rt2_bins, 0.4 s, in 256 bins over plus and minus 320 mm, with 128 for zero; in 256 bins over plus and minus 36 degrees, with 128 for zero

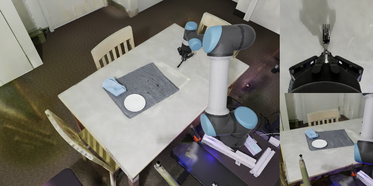R 591 -293 41, 0 0 -100, -99 -16 0, 8. Camera -32 759 1162, 44 -42 -80, -69 -72 0

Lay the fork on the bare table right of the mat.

0 128 128 125 128 128 128 255
